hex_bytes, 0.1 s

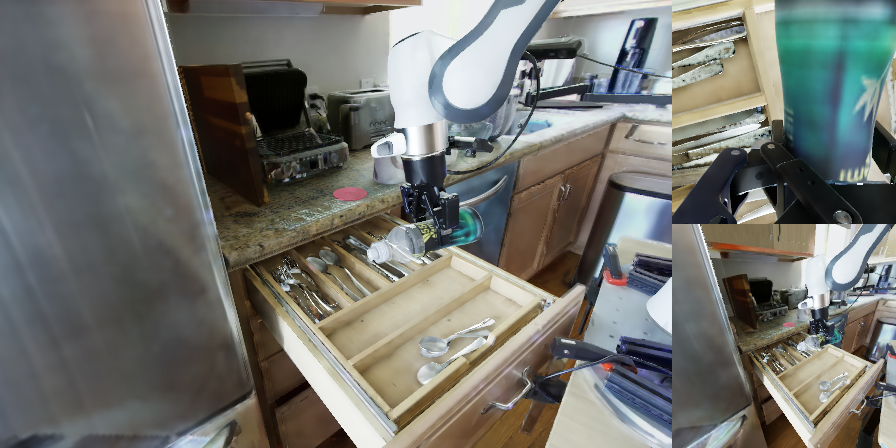R 172 326 561, 17 98 -9, 37 -14 -92, 62. Camera 340, -2 46 89, 100 4 0

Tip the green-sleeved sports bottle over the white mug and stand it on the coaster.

8BE7187608BB7D791EBD3
